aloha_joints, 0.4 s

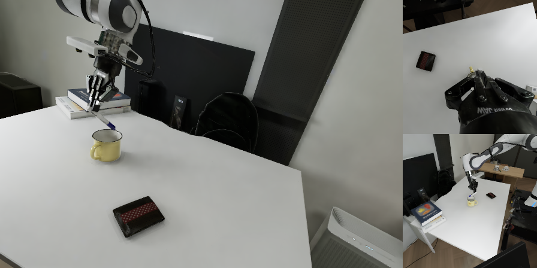R joints 11 32 6 -93 7 108 28, 569 211 201, -32 8 -94, 24 97 1, 14. Camera 89 -287 478, 87 26 -43, 37 -91 20
[0.193, 0.552, 0.112, -1.630, 0.120, 1.892, 0.484, 0.16]

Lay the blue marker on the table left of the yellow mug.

[0.193, 0.546, 0.113, -1.628, 0.123, 1.876, 0.497, 0.00]
